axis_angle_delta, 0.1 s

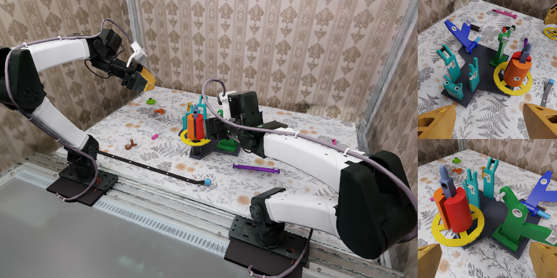R 210 -99 201, 72 58 -38, 64 -77 3, 78. L 262 186 265, 39 -78 -49, -87 -49 8, 60. Camera -405 -304 598, 76 31 -58, 38 -92 0

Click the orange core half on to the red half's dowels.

right position: 0.8 1.9 0.5; rotation: 0.45 -0.29 -0.85 13.6; gripper: 8.0
left position: -0.2 -0.2 0.9; rotation: -0.43 -0.85 -0.30 3.9; gripper: 6.1
